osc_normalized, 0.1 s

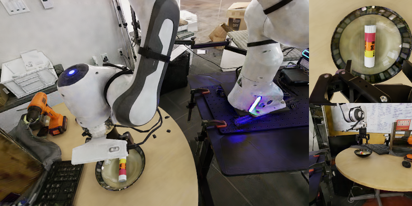R 567 194 135, 1 0 -100, 100 5 1, 88. Camera 400 471 635, 1 -72 -69, -99 7 -9

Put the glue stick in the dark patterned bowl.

done
